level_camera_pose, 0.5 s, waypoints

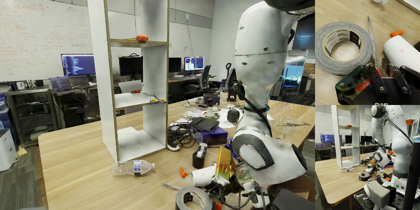R 195 503 509, -53 73 42, 42 -20 89, 20. Camera 536, 0 28 96, 100 0 0
R549626377447573542542480589020

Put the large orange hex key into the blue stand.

R547629377447574540540480589020
